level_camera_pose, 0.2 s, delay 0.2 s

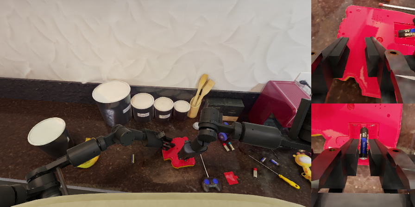R 150 724 371, -4 96 28, 99 0 15, 13. L 85 732 459, 72 65 24, 32 0 -95, 22. Base. Camera 779, 0 68 73, 100 0 0
R537681343496596528599500515013 L521683365572565524532500405022 B500500500

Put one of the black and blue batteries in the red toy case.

R537682343495596528599500516000 L521684364571566524531500405021
